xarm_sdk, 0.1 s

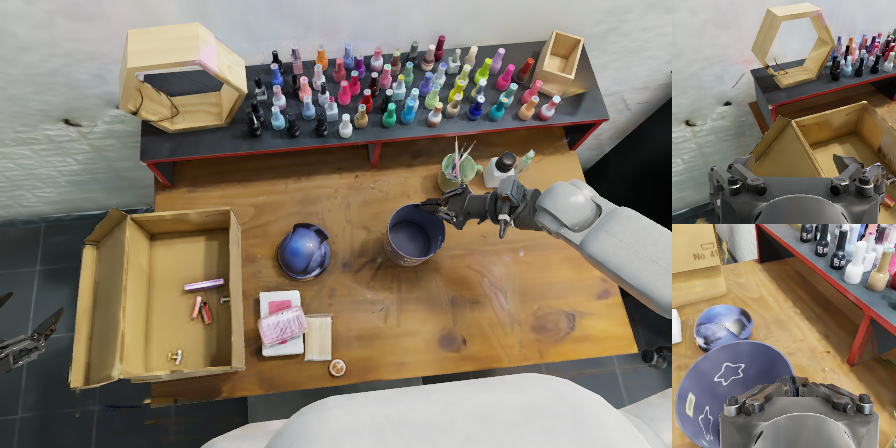R 470 -219 147, 34 68 -65, 90 -43 2, 5. L 296 453 356, 75 -30 -59, -37 -93 0, 89. Camera 121 -1 1070, 33 -4 -94, -11 -99 0
right.set_servo_cartesian([469.7, -219.4, 147.5, 178.3, -49.7, 65.8])
right.set_gripper_position(49)
left.set_servo_cartesian([296.3, 453.4, 356.2, -179.8, -54.1, -22.1])
left.set_gripper_position(850)

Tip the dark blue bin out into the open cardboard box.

right.set_servo_cartesian([463.9, -298.8, 114.0, 184.7, -47.9, 50.5])
right.set_gripper_position(0)
